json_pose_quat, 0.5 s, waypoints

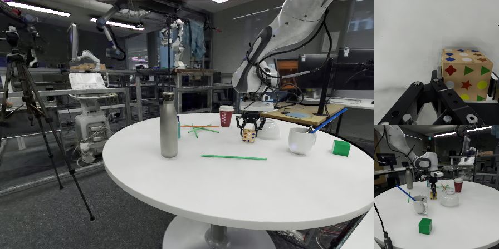R 634 -96 30, 0 0 -100, 72 69 0, 53. Camera 85 620 312, 81 -52 -26, -54 -84 1
{"arm": {"position": [0.634, -0.096, 0.030], "rotation": [0.002, 0.392, 0.920, -0.001], "gripper": 0.053}}

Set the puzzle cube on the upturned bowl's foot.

{"arm": {"position": [0.640, -0.124, 0.140], "rotation": [0.004, 0.387, 0.922, -0.003], "gripper": 0.014}}
